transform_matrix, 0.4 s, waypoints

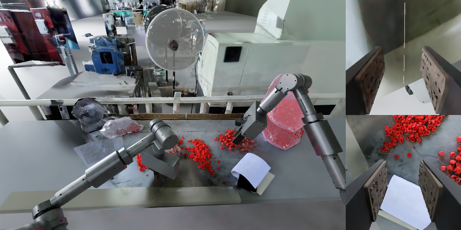R 603 -276 200, 13 31 -94, 92 -40 -1, 30. L 497 50 62, 1 -1 -100, -49 -87 0, 34. Base. Camera 80 3 694, 82 0 -58, 0 -100 0
right matrix: 0.376 0.918 0.126 0.603 0.864 -0.396 0.310 -0.276 0.335 -0.008 -0.942 0.200; gripper: 0.030
left matrix: 0.873 -0.487 0.007 0.497 -0.487 -0.873 -0.009 0.050 0.011 0.005 -1.000 0.062; gripper: 0.034
base: 0.000 0.000 0.000

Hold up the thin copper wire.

right matrix: 0.376 0.918 0.124 0.603 0.864 -0.396 0.311 -0.276 0.334 -0.009 -0.942 0.200
left matrix: 0.871 -0.492 0.003 0.490 -0.492 -0.871 -0.014 0.037 0.009 0.010 -1.000 0.051
